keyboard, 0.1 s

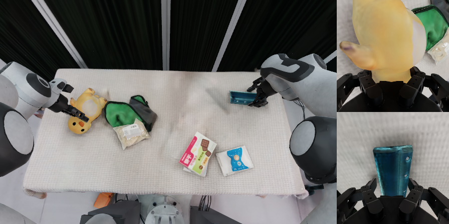R 417 833 414, -34 94 4, -12 0 -99, 72. L -390 805 291, 39 90 -18, 82 -43 -37, 78. Camera 851, 1 93 37, 100 -1 0

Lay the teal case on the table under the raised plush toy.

R> x41 L> x40
